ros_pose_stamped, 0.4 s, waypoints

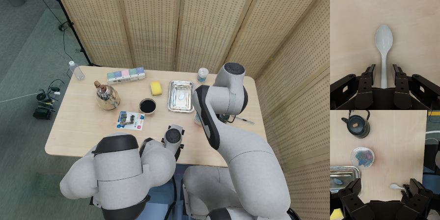R 329 -249 302, 0 -1 -100, -100 0 0, 85. L 224 -80 23, 17 -4 -99, -21 -98 0, 31. Camera -96 -40 1092, 46 3 -89, 10 -99 2
right_pose: {position: {x: 0.3290, y: -0.2489, z: 0.3022}, orientation: {x: 0.706, y: -0.708, z: 0.002, w: 0.006}}
right_gripper: {position: 0.0849}
left_pose: {position: {x: 0.2237, y: -0.0797, z: 0.0225}, orientation: {x: 0.991, y: -0.105, z: 0.085, w: 0.009}}
left_gripper: {position: 0.0309}

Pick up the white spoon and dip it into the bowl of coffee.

left_pose: {position: {x: 0.2237, y: -0.0792, z: 0.0235}, orientation: {x: 0.991, y: -0.106, z: 0.087, w: 0.011}}
